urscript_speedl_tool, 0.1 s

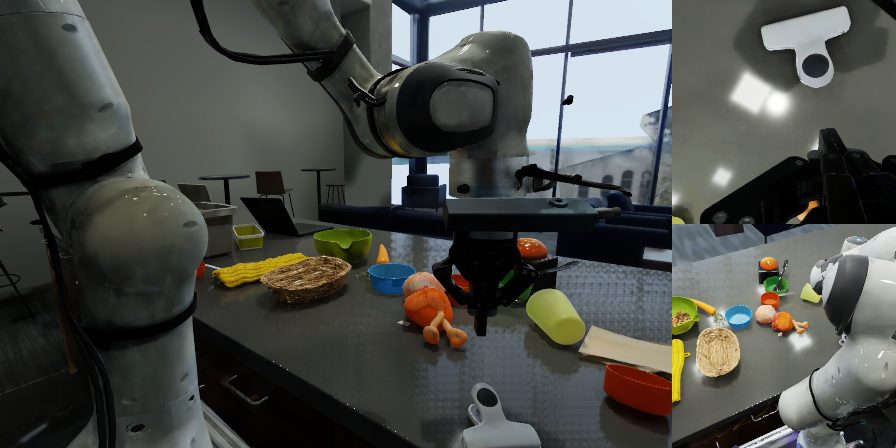R 183 223 429, 1 100 1, -99 0 17, 0. Camera 335, -1 19 98, 100 3 0

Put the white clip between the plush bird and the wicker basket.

speedl(in_tool([0.000, 0.000, 0.000, 0.00, 0.00, 0.00]), a=5)
rq_move(138)
